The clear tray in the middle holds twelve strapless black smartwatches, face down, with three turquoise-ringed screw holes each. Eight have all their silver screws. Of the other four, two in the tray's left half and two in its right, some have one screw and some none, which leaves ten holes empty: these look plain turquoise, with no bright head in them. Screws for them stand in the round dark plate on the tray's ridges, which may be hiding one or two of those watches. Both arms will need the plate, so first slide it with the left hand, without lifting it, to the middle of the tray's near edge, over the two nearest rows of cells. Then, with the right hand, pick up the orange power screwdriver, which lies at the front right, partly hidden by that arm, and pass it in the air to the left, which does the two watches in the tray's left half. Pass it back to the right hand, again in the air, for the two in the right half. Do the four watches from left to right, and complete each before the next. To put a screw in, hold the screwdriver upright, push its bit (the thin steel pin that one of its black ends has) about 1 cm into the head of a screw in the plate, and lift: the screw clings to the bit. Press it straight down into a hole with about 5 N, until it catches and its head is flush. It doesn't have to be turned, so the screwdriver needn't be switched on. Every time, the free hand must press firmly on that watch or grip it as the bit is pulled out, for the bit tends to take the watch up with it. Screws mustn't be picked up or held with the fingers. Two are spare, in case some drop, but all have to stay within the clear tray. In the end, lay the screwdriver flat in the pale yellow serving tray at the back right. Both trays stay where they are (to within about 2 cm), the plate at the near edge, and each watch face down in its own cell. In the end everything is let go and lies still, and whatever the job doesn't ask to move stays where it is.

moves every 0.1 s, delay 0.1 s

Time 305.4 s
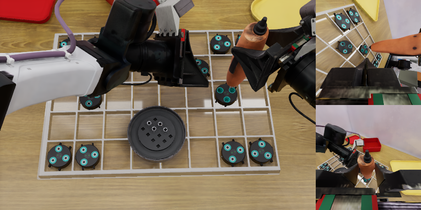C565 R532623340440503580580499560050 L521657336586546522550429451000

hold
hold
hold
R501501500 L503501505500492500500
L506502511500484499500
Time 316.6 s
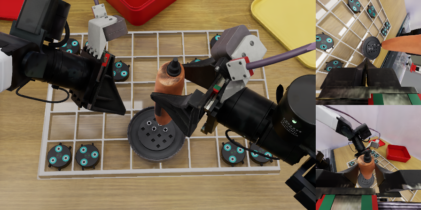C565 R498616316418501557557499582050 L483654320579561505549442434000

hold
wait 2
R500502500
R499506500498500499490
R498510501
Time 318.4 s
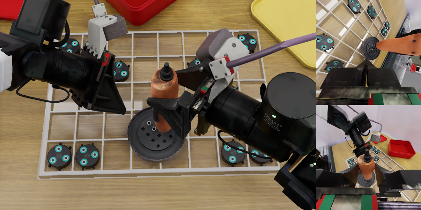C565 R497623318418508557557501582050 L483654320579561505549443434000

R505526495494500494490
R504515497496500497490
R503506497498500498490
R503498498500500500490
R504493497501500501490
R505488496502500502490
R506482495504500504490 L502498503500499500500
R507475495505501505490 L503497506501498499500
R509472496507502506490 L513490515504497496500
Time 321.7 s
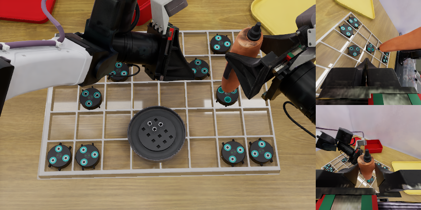C565 R530621335441500581581499559050 L516658341591540515537443427000

R504504499
R503503498
R503503498
R503503498
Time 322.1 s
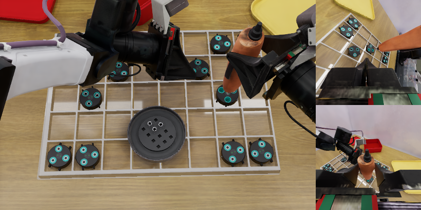C565 R530622336441501581581500559050 L516658341591539515537443426000

R503503498
R502504498
R500503498
R500502499
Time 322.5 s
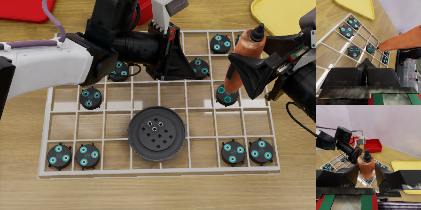C565 R531622335441500580580499559050 L516658341591539515537443426000

hold
hold
hold
hold
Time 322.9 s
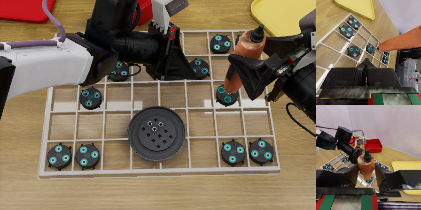C565 R531622335440500580580499560050 L516658341591539515537444426000

L511501503499498500500
R500501501 L521502506499496500500
L536503505499497500500
L545505501499499499500
L537505499
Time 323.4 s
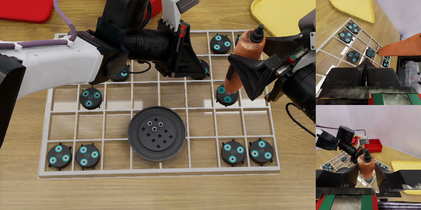C565 R531623335440500580580499560050 L522658343591539516537446425000

L527507495497499499500
L518508492496498500500
R500500501 L512507492496498500500
L510506492497499500500
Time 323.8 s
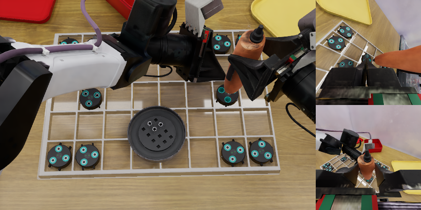C565 R531623335440500580580499560050 L531660341591539515536446424000

R499502501500500499490 L506504495497499499500
R499504502499500499490 L503504498497499499500
R499508503498500498490 L501504499497498500500
R498512503496500498490 L501505498497499500500
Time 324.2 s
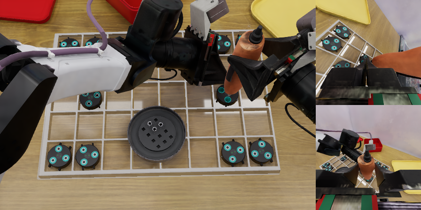C565 R531624336440501580580499560050 L533660339591539515536446424000

R498513503496500498490 L501508498496499500500
R498513503496500499490 L500512497495499501500
R499513503496500499490 L500517497495499502500
R499513503496500499490 L499518496495499502500
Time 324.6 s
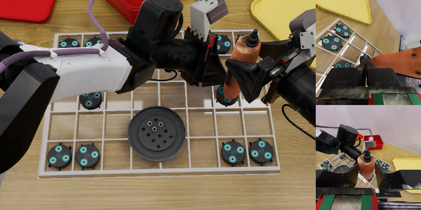C565 R530628336440506580580500560050 L533661339591539515536445425000

R499515501495500498490 L498520495494499503500
R500518499494500498490 L497522494494499504500
R501526496491500497490 L494528491492499505500
R502534493488500496490 L491534488491498507500
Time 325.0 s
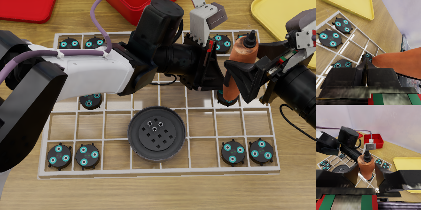C565 R530630337440507580580500560050 L532666339590542514538443427000

R503541490485500495490 L489539485490498508500
R504548487483500494490 L486547482488498510500
R505551486482500494490 L485548481487499510500
R505553486481500493490 L485549480487499510500
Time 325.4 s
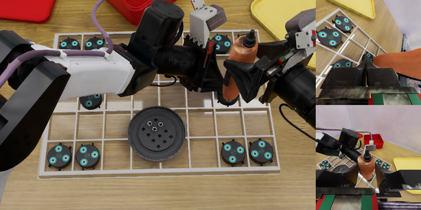C565 R530630337440506580580500560050 L532667339590542514538443427000

R505552487481500493490 L485549480487499511500
R505550487481500494490 L485549480487499511500
R504539490485500495490 L485549480487498511500
R503528492489500496490 L485549480487498511500
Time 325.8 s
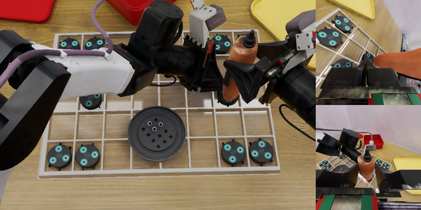C565 R530630337440506580580500560050 L532667339590541513537442427000

R502515496493500498490 L485549480487498511500
R501502499497500499490 L485549480488498511500
R501497498498500500490 L485549480488499511500
R501491498500501500490 L485549480488499511500
R502486497502501501490 L485549480488499511500
R502481496503500501490 L485549480488498512500
R502477495505500502490 L485549480488498512500
R502477495505500502490 L485549480488498512500
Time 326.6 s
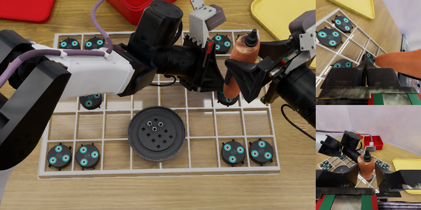C565 R530626336440503580580499560050 L532667339590541513537442427000

R502478495505500502490 L485549480488498512500
R501481496504500502490 L485549480488498512500
R501486497 L485549480488498512500
R501488497502500501490 L485549480488498512500
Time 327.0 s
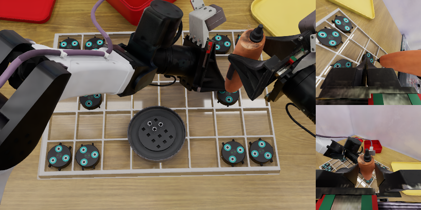C565 R531621335440498580580497560050 L532667339590541513537442427000

R501488497 L485549480488498512500
R501486497502500501490 L485549480488498512500
R501485497503500501490 L485549480488498512500
R501486497503500501490 L485549480488498512500
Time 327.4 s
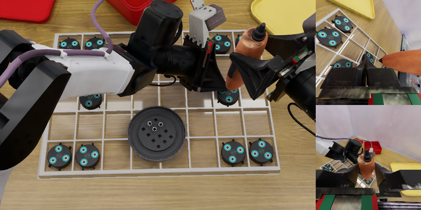C565 R531620334440496580580496560050 L532667339590541513537442427000

R500489498 L485549480488498512500
R500491499 L485549480488498512500
R500493499 L485549480488498512500
R500493499 L485549480488498512500
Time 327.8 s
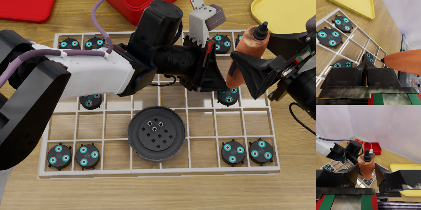C565 R531618334440495580580496560050 L532667339590541513537442427000

R500493499 L485549480488498512500
R500493499 L485549480488498512500
R500495500 L485549480488498512500
R500496501 L485549480488498512500
R499497501 L485549480488498512500
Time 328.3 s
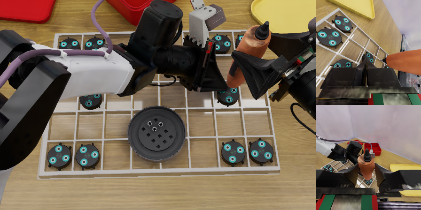C565 R531617333440494580580496560050 L532667339590541513537442427000

R499496501 L485549480488498512500
R499496501 L485549480488498512500
R500496501 L485549480488498512500
R501498501 L485549480488498512500
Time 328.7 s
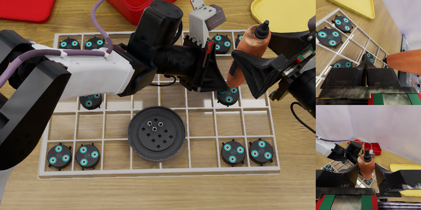C565 R531617334440494580580496560050 L532667339590541513537442427000

L485549480488498512500
L485549480488498512500
L489535484491499508500
L494521489494499505500
L494521489494499505500
L498509493497499503500
L501497497499500501500
L501495497500500500500
L501492497
R499500500 L500488496
L498483495500500501500
R493500496499497501490 L494473498502502501500
R487499493498495501490 L490463502505503501500
R475496486499490501490 L481460504510505502500
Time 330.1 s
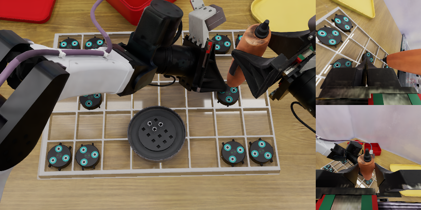C565 R531617334440494580580496560050 L532666339590543513538442428000

R464492480499486502490 L472461505514507503500
R461493477498484501490 L468469504514507503500
R461494477497485501490 L457481502514507505500
R462496479496486501490 L451493496513508507500
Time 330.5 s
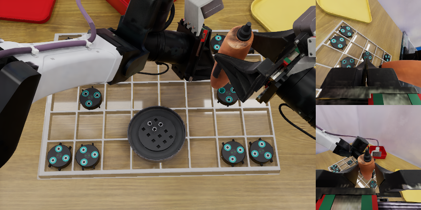C565 R522612330432491572573495568050 L527657342590542514535452419000

R463498481496487501490 L448502489511508509500
R464504484494490500490 L446503488511509510500
R467509487493492499490 L447501487512509509500
R469511488493494499490 L449500487512509509500
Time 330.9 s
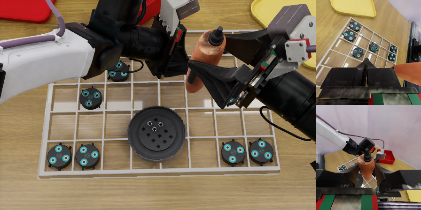C565 R511609324423489563564494577050 L513657343587547516535466413000

R472516490493496498490 L448500486512509509500
R473520491492498497490 L448500486512510509500
R476521492492499497490 L450502486511510508500
R480517494493500498490 L449502485511510508500
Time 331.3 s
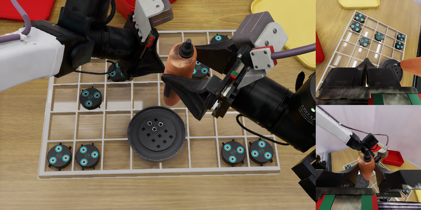C565 R501611320418493557558496582050 L499657344584552519532482407000

R486513496495501498490 L448503484511510508500
R490511498495501499490 L451503482511510508500
R494508499496501499490 L455502483509509507500
R496507500496501499490 L461501484507508505500
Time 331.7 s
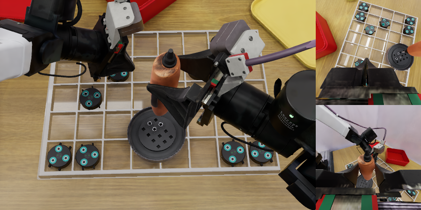C565 R497614318417496556556497583050 L484657344580556522528497404000

R497506500497501499490 L467501484505506504500
R497506499497501499490 L471502483503505503500
R497507499496501499490 L477502482501504502500
R497508499496500499490 L485501483500504500500
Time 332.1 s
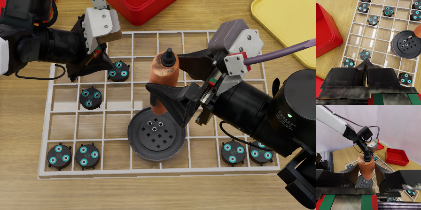C565 R497614319418495557557497582050 L475657345578558524525507403000

R498508499497500499490 L487501484499503499500
R499507500497500499490 L488501484498503499500
R500505499 L487500484497502499500
R500503499 L487499484497501499500
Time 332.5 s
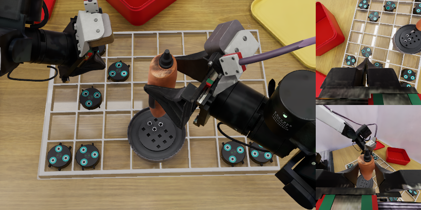C565 R496615319418497557557498582050 L471658345577559525523511403000

L488499484497501499500
L489499484498501498500
L492500484497501498500
L494501483496501498500
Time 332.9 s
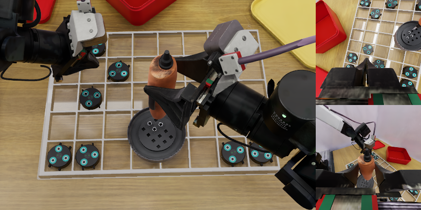C565 R496616319418498557557499582050 L468657346576559527524513404000

L497500484496502498500
L498500484496502498500
L498500484496502498500
L498500485496501497500
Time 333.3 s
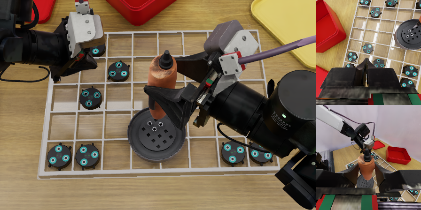C565 R496616319418498557557499582050 L468658345576559527524513404000

L498500486496501498500
L499500490497501498500
L500501495
L500501498
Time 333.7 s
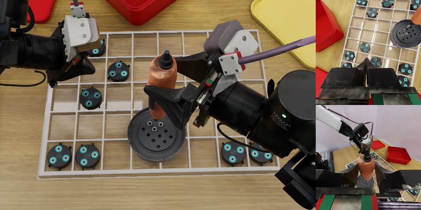C565 R496616319418498557557499582050 L467657342577559524523510403000

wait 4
R500502500
R500503500499500499490
R500506500
R499509501498500498490
R498514501497500497490
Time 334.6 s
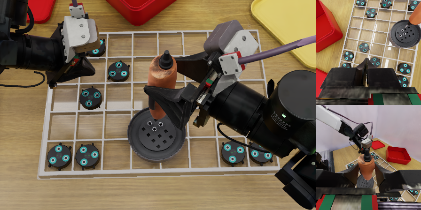C565 R496616319418498557557499582050 L467657341578558523522509403000

R498518502496500496490
R498518502496500496490
R498517502496500496490
R498518501496500496490
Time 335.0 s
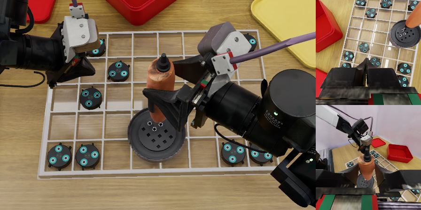C565 R495620319418502557557500582050 L467657341578558523522509403000

R499519501495500496490
R500524500494500494490
R502528498493500493490
R504533496492500492490
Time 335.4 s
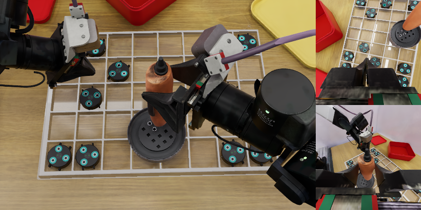C565 R495623320418505557557501582050 L467657341578558523522509403000

R506540494490500491490
R506540494491500491490
R506539494491500491490
R505529495493500493490
R503520497495500495490
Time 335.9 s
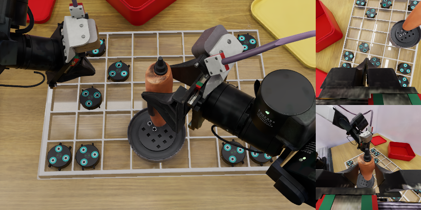C565 R495623320418504557557501582050 L467657341578558523522509403000

R502510497497500497490
R502500498499500499490
R502495498500500500490
R503490497501500501490
R504484496503500502490
R505479495504500503490
R504470489507496505490
R502465483508493506490
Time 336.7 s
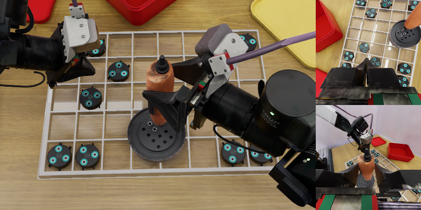C565 R495619319418501557557500582050 L467657342578558523522509403000

R512468489510491505490 L500500502
R522473497512490504490 L499500503500498501500
R532485509511492501490 L499499506501496502500
R540494520510497499490 L499497510503493502500
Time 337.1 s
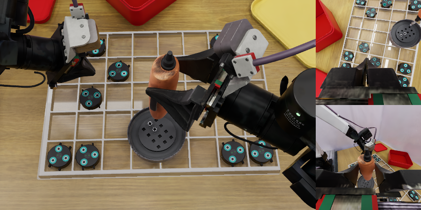C565 R498611317414493551551497586050 L467657342578559524523509403000

R539500519509497498490 L499496512503491503500
R526501509508496498490 L500496509502492502500
R524504510506496497490 L511493502504492503500
R525510514504498497490 L523489496506493504500
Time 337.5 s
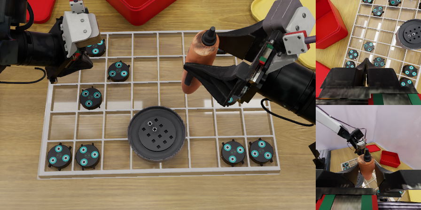C565 R511610325415490552553491584050 L465657346574560531529513405000

R530515522501500496490 L533484492508492505500
R530520524499502496490 L540477492511493504500
R523520520497500497490 L540474493514492504500
R516519515497499497490 L540477492514492504500
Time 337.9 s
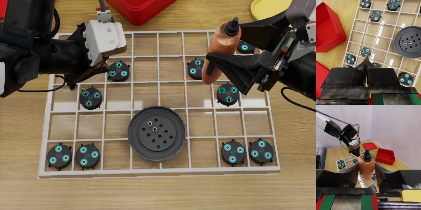C565 R519614332416492554554491583050 L475656342570561536530521407000

R511512510498498498490 L529482495511493503500
R511509511498500499490 L529485495511492503500
R512507513499500499490 L530487494512492503500
R514508517498501499490 L537488489513492504500
